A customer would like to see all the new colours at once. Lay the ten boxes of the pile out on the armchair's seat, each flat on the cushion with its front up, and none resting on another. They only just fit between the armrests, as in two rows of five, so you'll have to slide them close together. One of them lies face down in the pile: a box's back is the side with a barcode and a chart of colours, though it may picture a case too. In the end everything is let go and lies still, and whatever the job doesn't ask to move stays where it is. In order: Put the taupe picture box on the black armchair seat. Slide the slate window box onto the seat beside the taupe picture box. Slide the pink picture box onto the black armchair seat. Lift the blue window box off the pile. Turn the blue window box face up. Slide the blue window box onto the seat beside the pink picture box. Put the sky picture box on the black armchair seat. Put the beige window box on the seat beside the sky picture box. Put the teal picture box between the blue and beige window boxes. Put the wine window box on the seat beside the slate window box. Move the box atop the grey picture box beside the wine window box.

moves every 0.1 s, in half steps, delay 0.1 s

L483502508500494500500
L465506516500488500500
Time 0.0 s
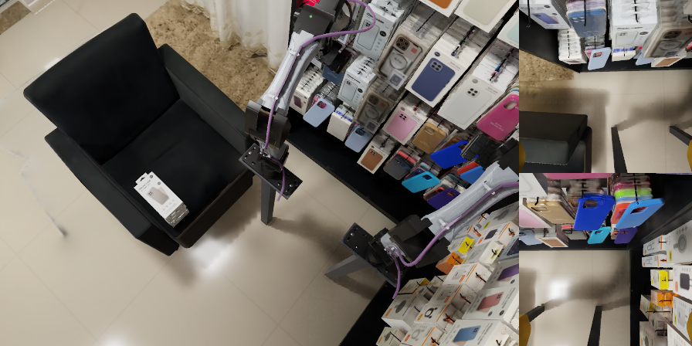C570 R643717334531589534576498435093 L546719417530590533575499434093

L435510530501478499500
L414516539501472499500
L388514541504466496500
L376510537509464495500
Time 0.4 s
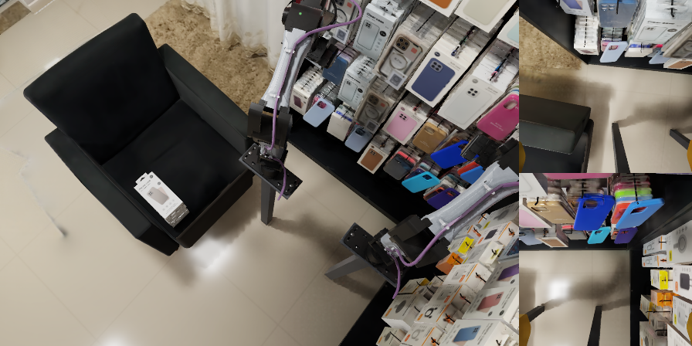C570 R643717334531589534576498435093 L534722422523591535585499447093

L366508524512462495500
L367506512513464496500
L368506500513464496500
L367506493513464496500
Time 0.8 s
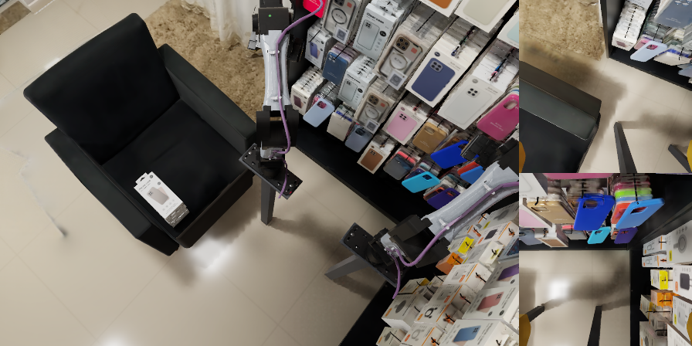C570 R643717334531589534576498435093 L509726426512591541596499473093

L371508478514464498500
L374508470516466499500
L378508455514466500500
L380506448515466502500
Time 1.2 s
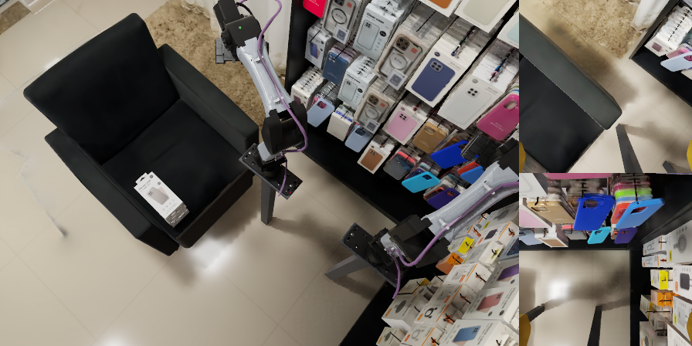C570 R643717334531589534576498435093 L485729422501590544600498501093

L388506435514466503500
L394508427514466503500
L402508416513466505500
L408508408513464505500
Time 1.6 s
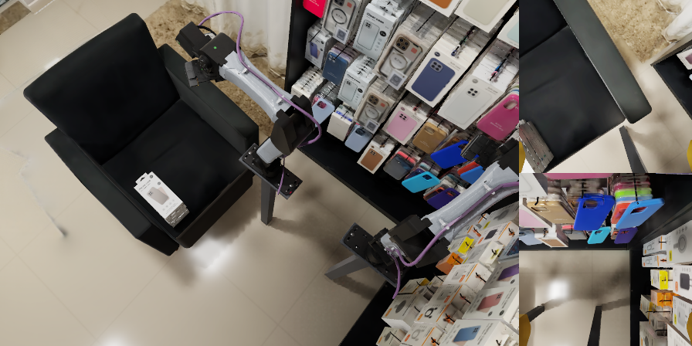C570 R643717334531589534576498435093 L464733409489589544596498528093

L419508398512464508500
L426508394511464509500
L440506389511466509500
L447506385510466510500
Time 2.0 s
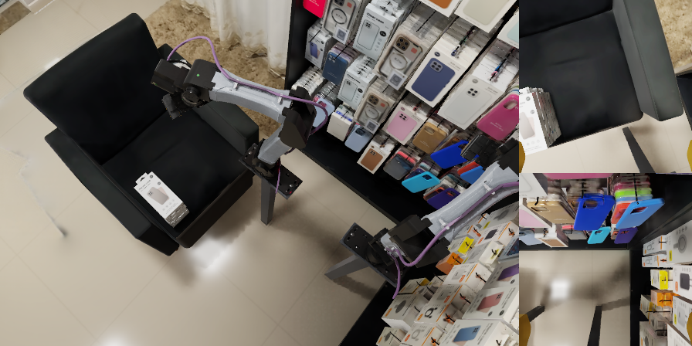C570 R643717334531589534576498435093 L448737389476588540584498554093

L463506395510472510500
L476504410510476510500
L488500440510486510500
L491496461507492510500
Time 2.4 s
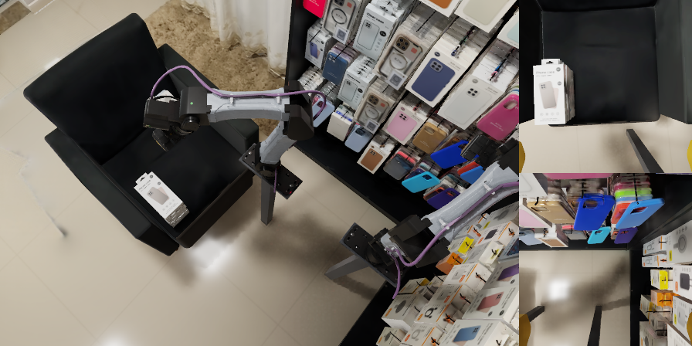C570 R643717334531589534576498435093 L441739369466587535570499572093

L498492489507502510500
L500490503505504509500
L504490510507506507500
L504490510505506506500
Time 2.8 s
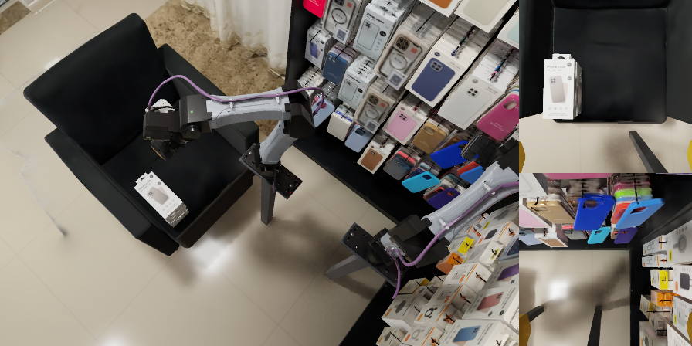C570 R643717334531589534576498435093 L440740365463587534567500574093

L504492510507506504500
L504492510507504504500
L505492509507504504500
L503494506
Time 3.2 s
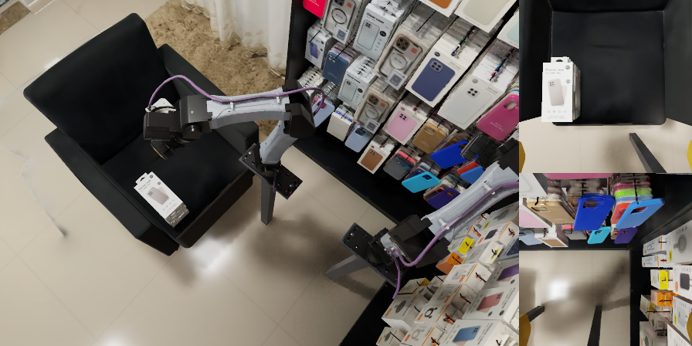C570 R643717334531589534576498435093 L440739366463586536568499573093

L501496504
L499500501
hold
hold
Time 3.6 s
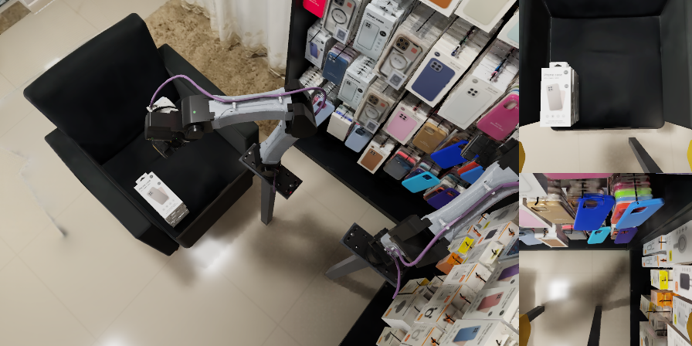C570 R643717334531589534576498435093 L440738367462584538569499572093

hold
L492520494497498500500
L483538491
L472568485494498500500
L458584479492498500500
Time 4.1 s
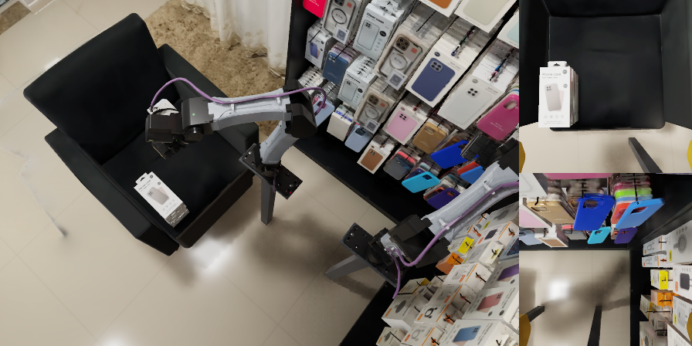C570 R643717334531589534576498435093 L440742366462585538569499572093

L442606472489498502500
L430622466486498502500
L424628462484498507500
L419628460483498508500
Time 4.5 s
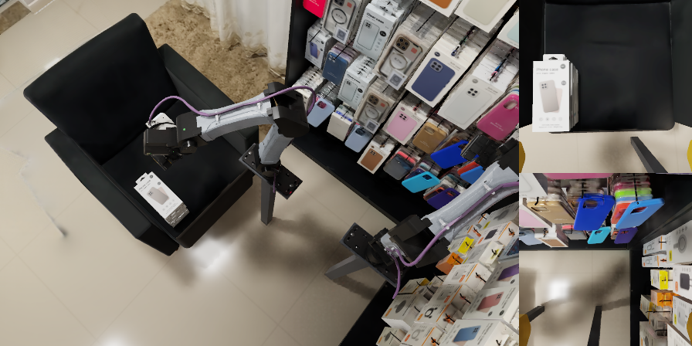C570 R643717334531589534576498435093 L435760364465586537569497572093

L415626459483498511500
L415626459481498512500
L417626457481498512500
L417628457480498511500
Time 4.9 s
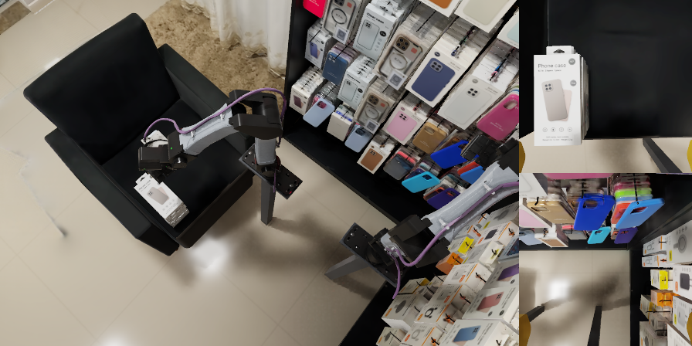C570 R643717334531589534576498435093 L426781360466588533569500572093

L418628456480498511500
L419628458481498509500
L425618458483496511500
L424606459484496512500
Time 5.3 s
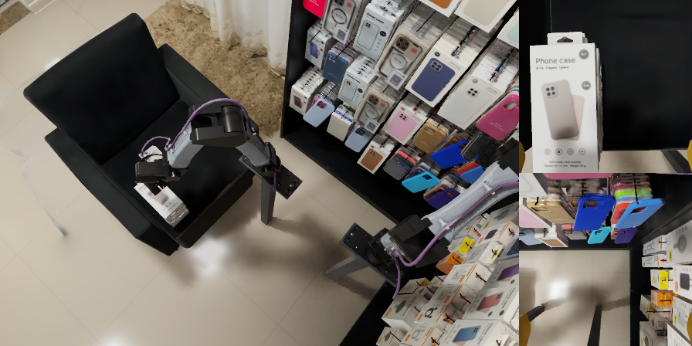C570 R643717334531589534576498435093 L418804357467590529570503572093

L426582462484498515500
L433570467487498515500
L449556471488498511500
L461550476490498507500
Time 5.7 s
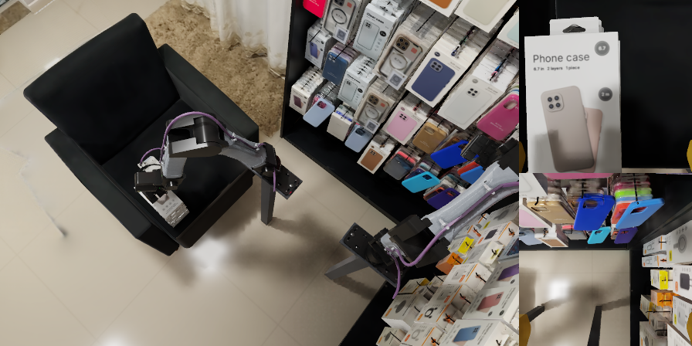C570 R643717334531589534576498435093 L412818353464590526569507572093

L471534481491498505500
L478520482493498504500
L482514484493498501500
L484512485493496501500
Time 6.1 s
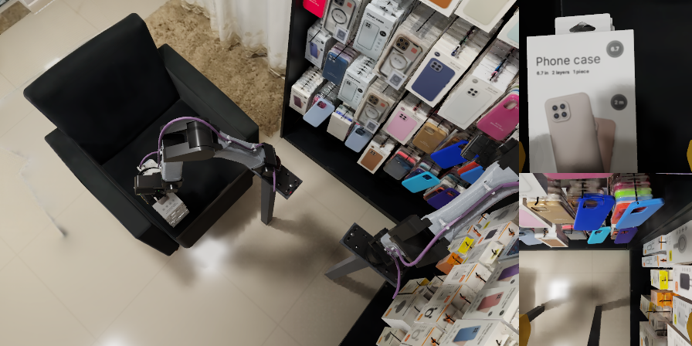C570 R643717334531589534576498435093 L409821352461589525569510571093

L486514488494496500500
L488514487493496498500
L490514490494498497500
L496510493
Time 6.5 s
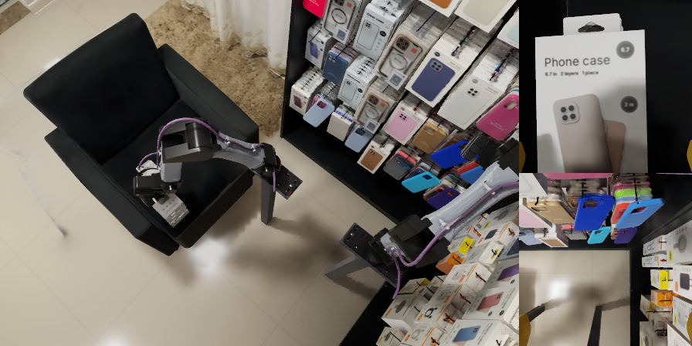C570 R643717334531589534576498435093 L408822351460589523569512572093

L501506499
L506504500
L506504503
L506502503
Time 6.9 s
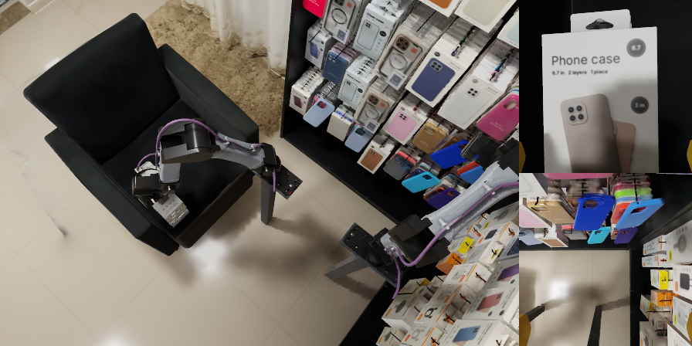C570 R643717334531589534576498435093 L407823350460589521568513572093

L506502503
L506502503
L506502503
L506502503
L504502502
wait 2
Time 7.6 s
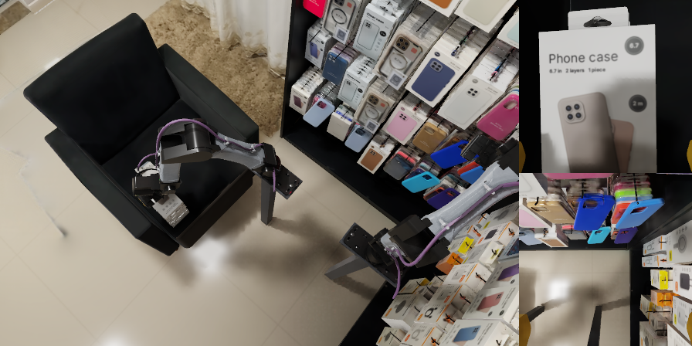C570 R643717334531589534576498435093 L407823350461590522568512572093

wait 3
L499506499
L496512496
L495518494
L492520491
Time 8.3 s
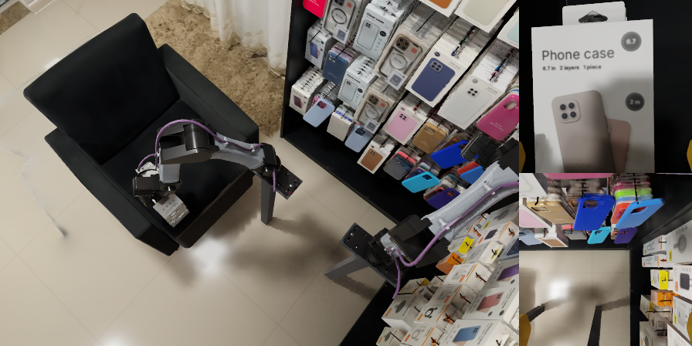C570 R643717334531589534576498435093 L408825350463590522569511572093

L489518491
L485514490501500507500
L479508487500500508500
L472502482500500511500
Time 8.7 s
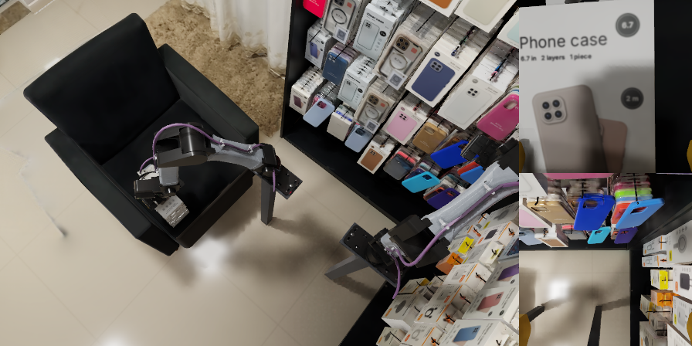C570 R643717334531589534576498435093 L409829350465591522569509572093

L471498483501500510500
L476500486503500509500
L482502492508500500500
L489506497514502495500
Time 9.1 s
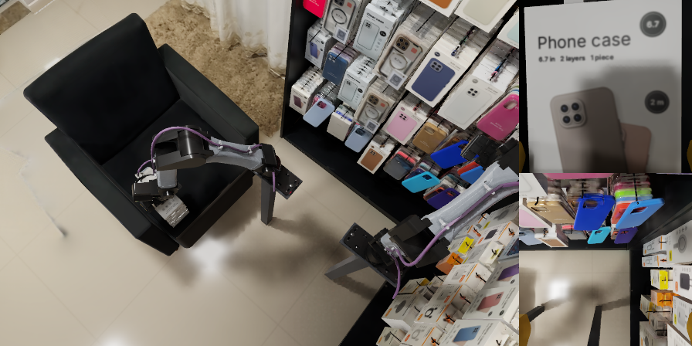C570 R643717334531589534576498435093 L406830348464591522568510572093

L494504500516502491500
L503506503519502488500
L511504506515502489500
L510504507512502492500
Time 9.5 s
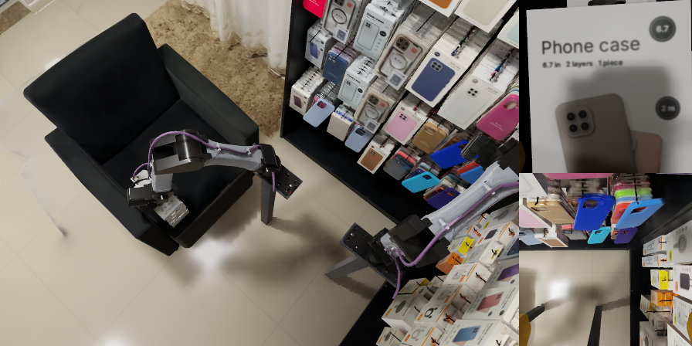C570 R643717334531589534576498435093 L404831347466590526569504573093

L511500506507502496500
L508500506506502497500
L505500506507502499500
L504500504506502500500
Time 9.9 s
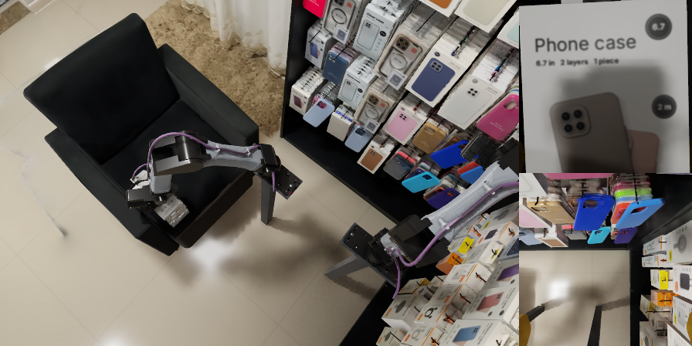C570 R643717334531589534576498435093 L404831347468591528569502572093

L503500503
hold
hold
hold
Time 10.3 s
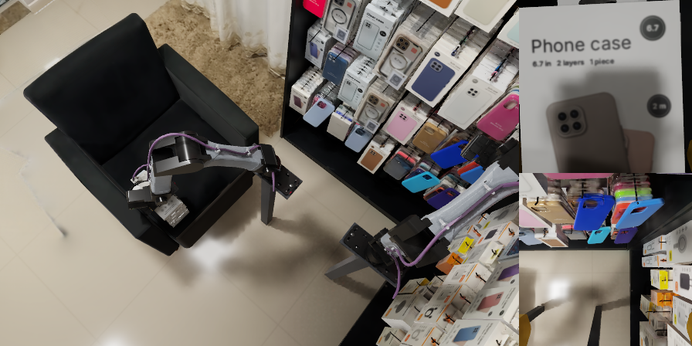C570 R643717334531589534576498435093 L404831347468590530569500572093

hold
hold
hold
L503500500500498500482
L503500500500498500482
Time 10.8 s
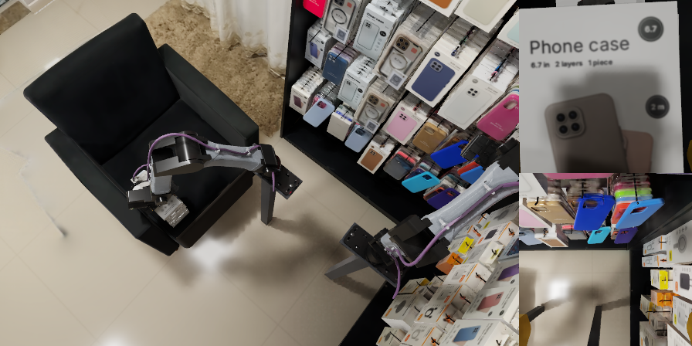C570 R643717334531589534576498435093 L405831347468590531569500572090

L496486504499500501489
L491472508498502504489
L515452522499500501489
L537432534501498499490
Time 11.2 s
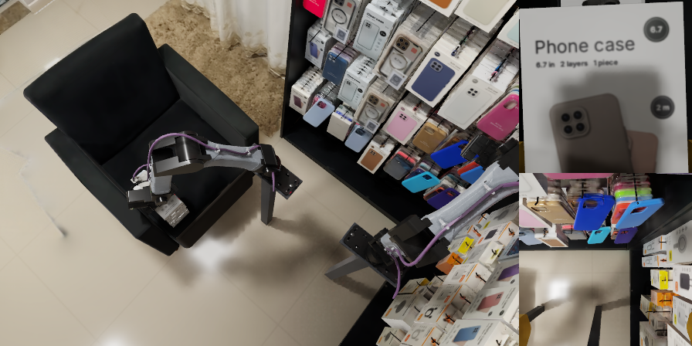C570 R643717334531589534576498435093 L405831348469590531569500572087

L566438562
L569450586
L574472600498498507490
L564484598495496510490
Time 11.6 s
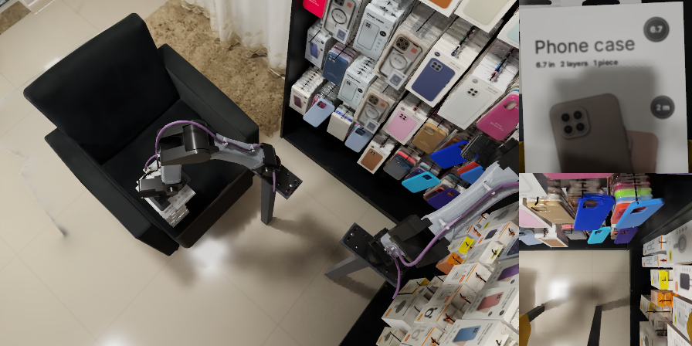C570 R643717334531589534576498435093 L420827358476591534571493570087

L548498587494492517490
L531508578494488522490
L520528571496486525490
L520552569498486524490
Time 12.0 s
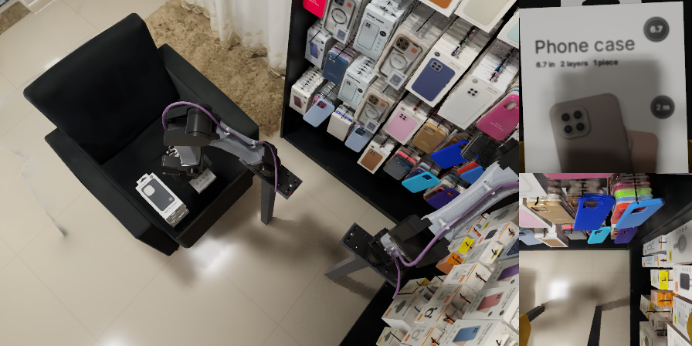C570 R643717334531589534576498435093 L437831375480592534573491567087

L526572566496484520490
L530574568498484518490
L522566570499484523490
L513560573502482526490
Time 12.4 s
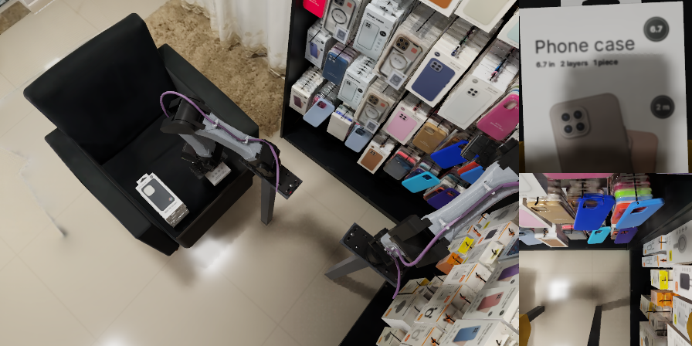C570 R643717334531589534576498435093 L450846386482593531574492566087

L498556562505482526490
L480552554508480526490
L458538540508480526490
L452528525506480524490
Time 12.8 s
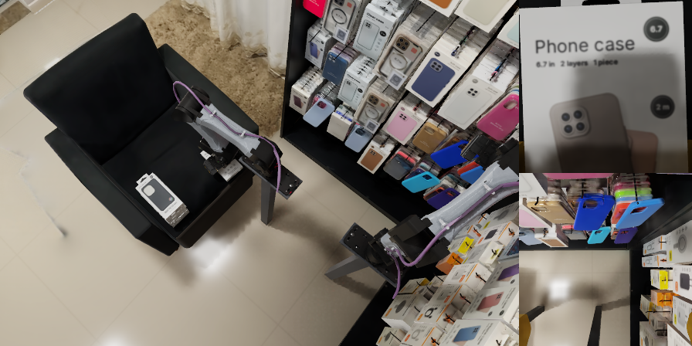C570 R643717334531589534576498435093 L459860394481593530575494566087

L456518517506484521490
L464516511504488519490
L471506507502490514490
L477502505500492511490
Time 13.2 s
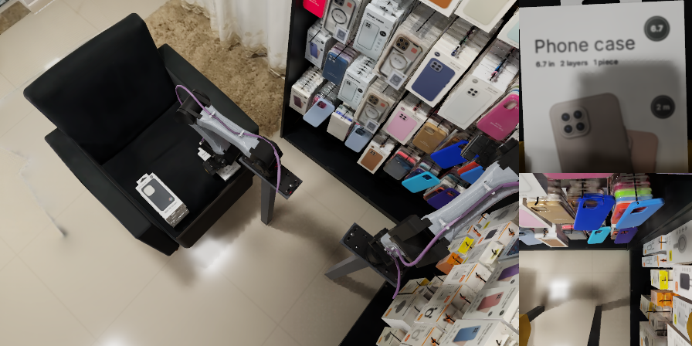C570 R643717334531589534576498435093 L456864396474591532572496569087

L477500505500492508490
L482498501498492507490
L482498501498492507490
L482498501498492507490
L481496504498492507490
L483496502500492506490
L483496502500492506490
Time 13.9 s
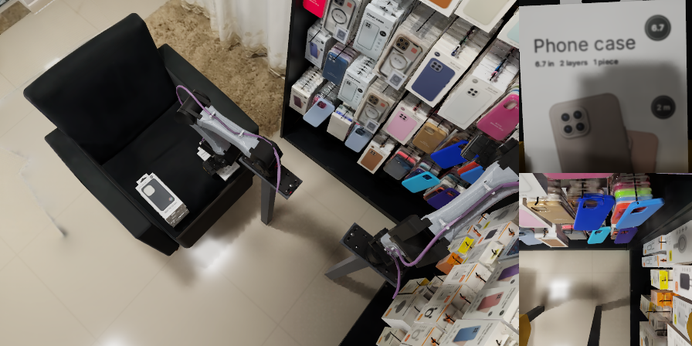C570 R643717334531589534576498435093 L455865396473591532572497570087

L483496502500494506490
L483496502500494506490
L484496504500494506514
L484496504500494506506
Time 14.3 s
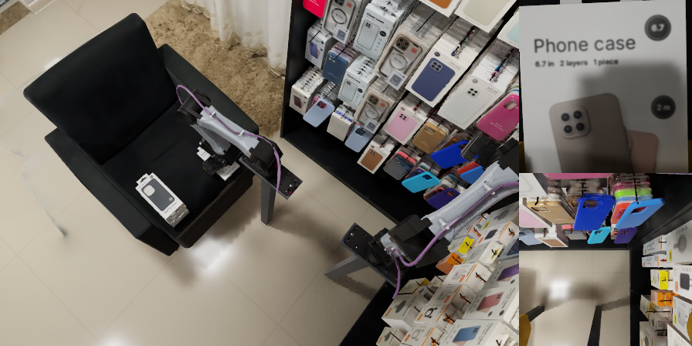C570 R643717334531589534576498435093 L455865397473591532571497570087

L471486510503494509505
L467476514504496510500
L468446516505498512500
L463414519507498516500
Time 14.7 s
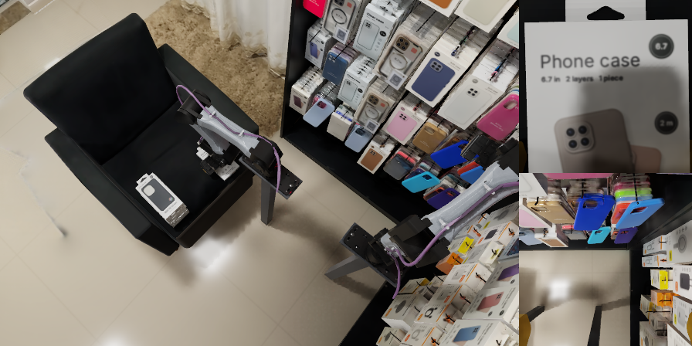C570 R643717334531589534576498435093 L453865398470590532570498571092

L453380497504498516500
L446366474500498514500
L435376443494500511500
L431394417487502507500
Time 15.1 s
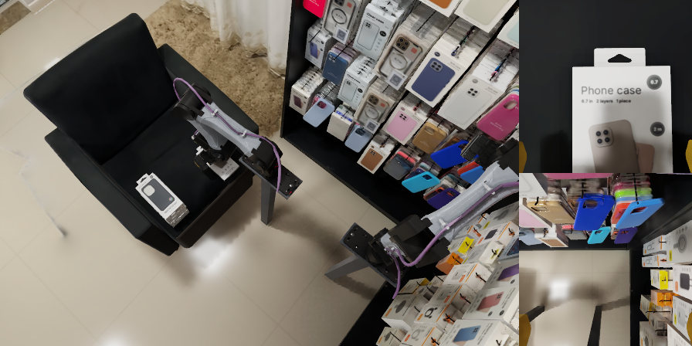C570 R643717334531589534576498435093 L446849397464587532568501574092

L438408410484508504500
L449414413483514499500
L456418415485518495500
L461424414485518492500
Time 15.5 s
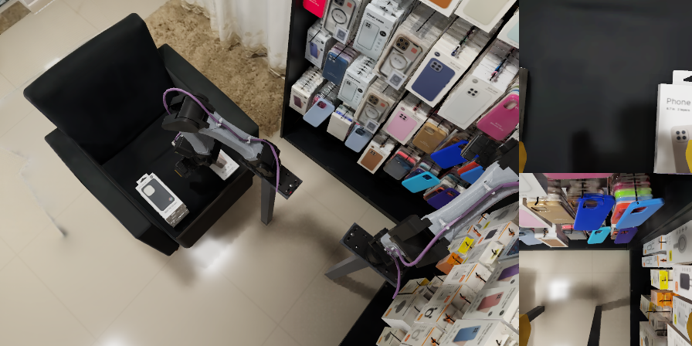C570 R643717334531589534576498435093 L431834381457587524563509577092

L448438412489518494500
L435448410492518497500
L431464408496518496500
L431472408499518496500
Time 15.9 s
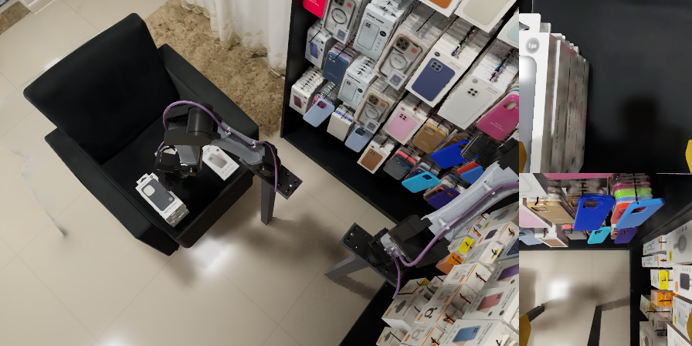C570 R643717334531589534576498435093 L419826365458589519563513577092

L439488426500518497500
L454512442502518496500
L490540474505518490500
L509550495505516487500
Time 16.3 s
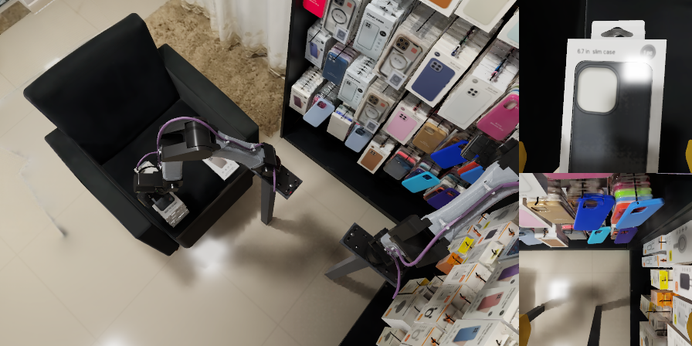C570 R643717334531589534576498435093 L405824349456588517563517576092

L514530506504514493500
L505510509504512499500
L498496507504510502500
L497494506504508502500
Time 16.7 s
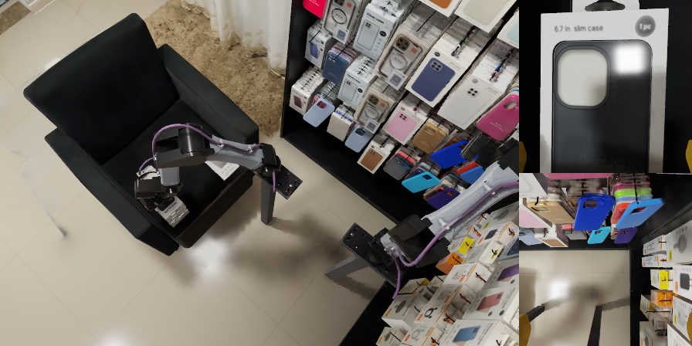C570 R643717334531589534576498435093 L407829349461590519566513574092

L497494506504508502500
L497494506504508502500
L498496504504506502500
L500496503
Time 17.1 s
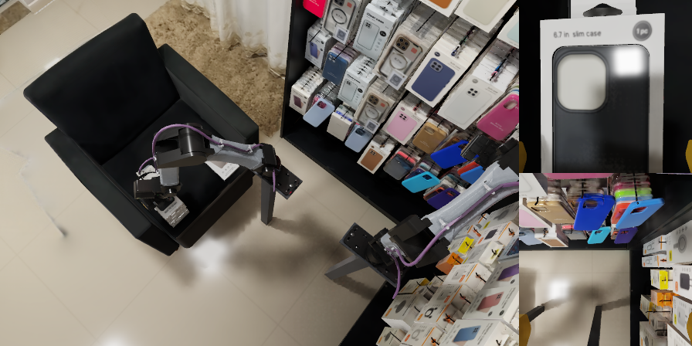C570 R643717334531589534576498435093 L407829349461590521568512572092

hold
hold
hold
hold
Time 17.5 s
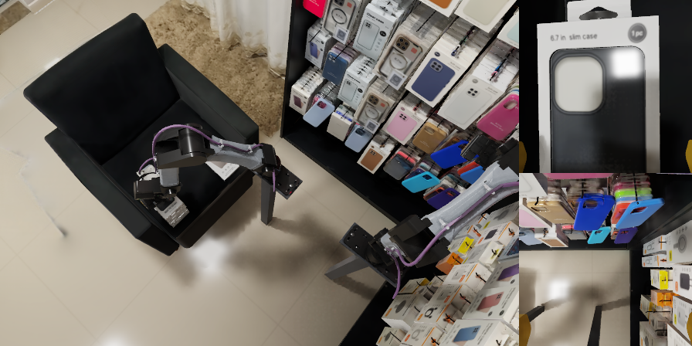C570 R643717334531589534576498435093 L407829350461589523569512572092

hold
L499506496
L499514490499502501500
L499520490
L499526493
L496524496
